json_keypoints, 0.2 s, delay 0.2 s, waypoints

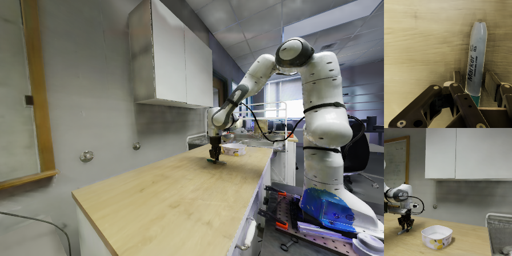R 488 -35 12, 0 0 -100, -2 100 0, 38. Camera 124 713 286, 59 -81 -6, -81 -59 -4
{"arm": {"points": [488.0, -34.1, 131.7, 488.7, -63.8, 11.8, 487.4, -5.6, 11.6]}}

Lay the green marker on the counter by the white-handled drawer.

{"arm": {"points": [484.2, -33.4, 132.6, 484.7, -63.0, 12.8, 483.8, -5.1, 12.5]}}
